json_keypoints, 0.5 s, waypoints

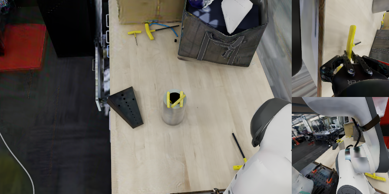R 315 -297 35, 69 12 -71, 70 10 70, 20. Camera -76 181 1197, 56 -4 -83, -9 -100 -1
{"arm": {"points": [231.9, -311.2, 120.6, 301.3, -299.0, 21.5, 329.1, -295.0, 49.3]}}

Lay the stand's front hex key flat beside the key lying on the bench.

{"arm": {"points": [224.8, -309.6, 117.3, 298.5, -296.3, 23.0, 313.0, -294.4, 36.8]}}
